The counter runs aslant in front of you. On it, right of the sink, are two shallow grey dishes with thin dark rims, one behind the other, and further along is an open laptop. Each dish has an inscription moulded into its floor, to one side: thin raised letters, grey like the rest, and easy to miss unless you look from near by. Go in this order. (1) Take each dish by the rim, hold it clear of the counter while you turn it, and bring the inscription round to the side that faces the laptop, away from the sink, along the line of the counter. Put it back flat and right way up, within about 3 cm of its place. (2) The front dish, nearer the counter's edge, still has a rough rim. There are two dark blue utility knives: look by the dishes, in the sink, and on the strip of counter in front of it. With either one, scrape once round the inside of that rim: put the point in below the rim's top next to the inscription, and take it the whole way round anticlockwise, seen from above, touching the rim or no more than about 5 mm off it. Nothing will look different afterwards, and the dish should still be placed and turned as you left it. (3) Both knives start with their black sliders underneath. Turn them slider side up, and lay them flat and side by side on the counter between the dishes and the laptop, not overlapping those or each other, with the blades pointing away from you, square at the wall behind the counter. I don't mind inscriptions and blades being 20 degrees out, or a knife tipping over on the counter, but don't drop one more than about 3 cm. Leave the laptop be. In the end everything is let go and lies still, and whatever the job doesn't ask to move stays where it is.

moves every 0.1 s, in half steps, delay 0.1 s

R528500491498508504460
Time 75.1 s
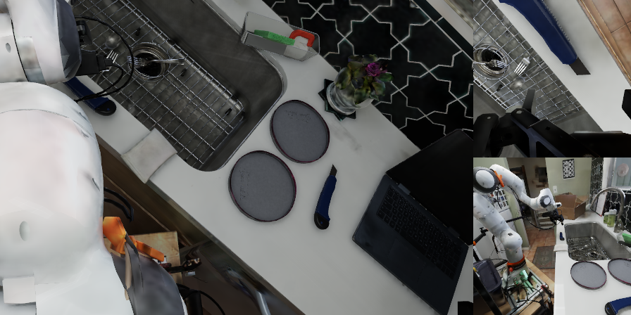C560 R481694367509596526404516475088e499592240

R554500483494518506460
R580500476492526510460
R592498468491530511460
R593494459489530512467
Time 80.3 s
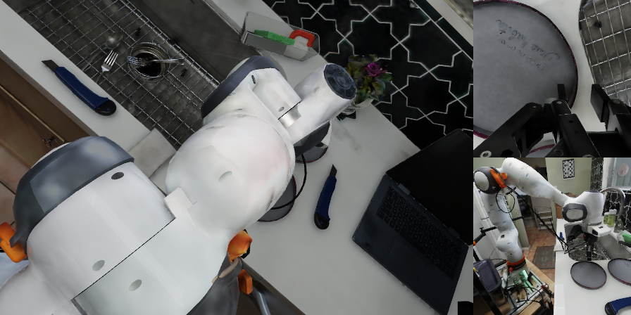C560 R594706334500600500446500584032e513593259

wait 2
R498506501
R496512501
R496514501
R494518502
R494520502
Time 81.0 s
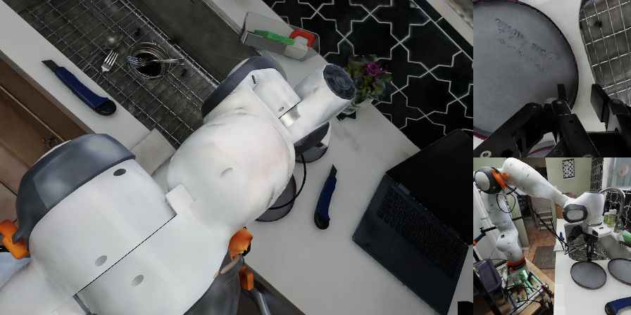C560 R595707334500600500446500584032e513594260

R491520501
R490520499
R488522501
R487520499
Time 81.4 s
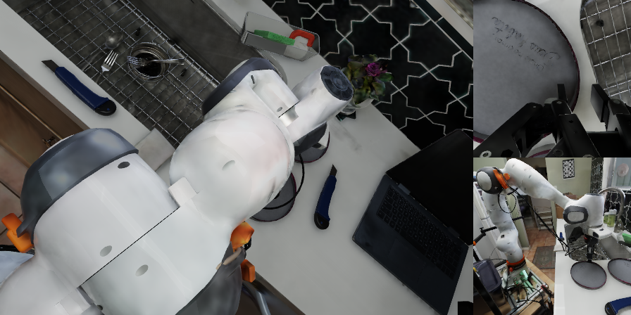C560 R595709334501600499447501585032e514594261

R487520499
R487520499
R487520499
R487520499
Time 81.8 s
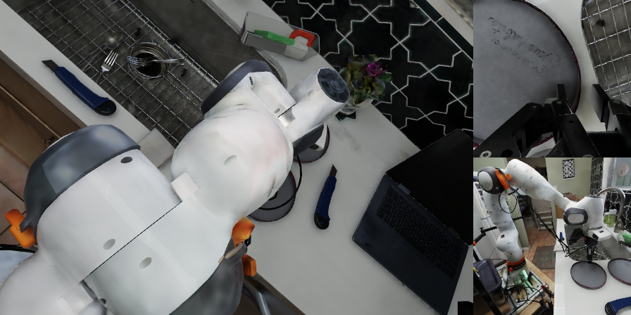C560 R595711334501600499447501585032e514594262

R487522499
R487524499
R487524499
R487526499
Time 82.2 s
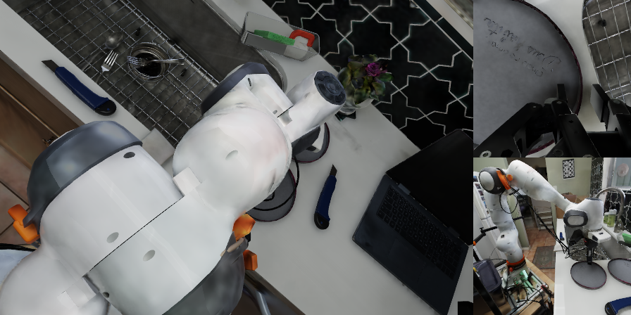C560 R595714334501600499448501585032e515595264

R487522499
R487522499
R500500500500500500500
hold
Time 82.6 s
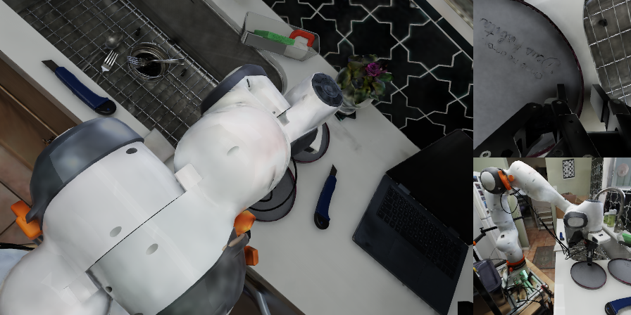C560 R595715335501600499448501585032e515595264

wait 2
R493498500500498500487
R487498499501494502487
R487498499501494502471
R486498497501494502481
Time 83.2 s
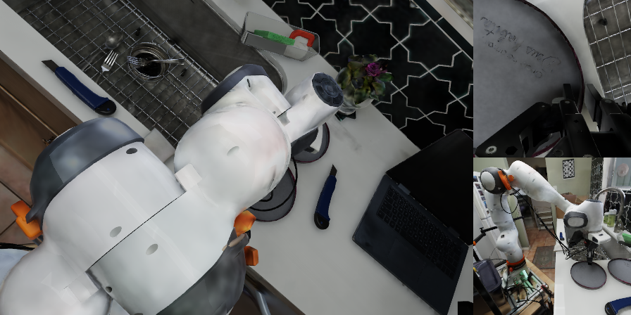C560 R595715335501600500448501585019e515595264

R486498497501494502482
R486500497501494502491
R486500497
R486500497
